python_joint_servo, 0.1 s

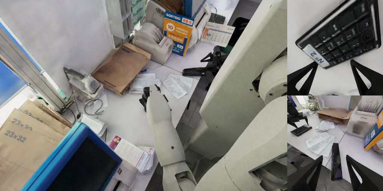R joints 54 1 -33 123 -5 -2 54, 211 -346 102, 79 42 -45, 46 -89 -1, 64. L joints 4 26 -43 -109 -72 11 94, 363 69 14, 2 4 -100, -82 57 0, 89. Camera 189 415 843, 27 -44 -86, -86 -51 -1
right.servo_j([0.937, 0.026, -0.577, 2.151, -0.079, -0.026, 0.942])
right.gripper.move(0.064)
left.servo_j([0.076, 0.447, -0.751, -1.901, -1.263, 0.193, 1.643])
left.gripper.move(0.089)

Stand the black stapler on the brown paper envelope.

right.servo_j([0.928, 0.038, -0.594, 2.151, -0.060, -0.023, 0.969])
right.gripper.move(0.065)
left.servo_j([0.108, 0.474, -0.802, -1.908, -1.224, 0.237, 1.637])
left.gripper.move(0.090)
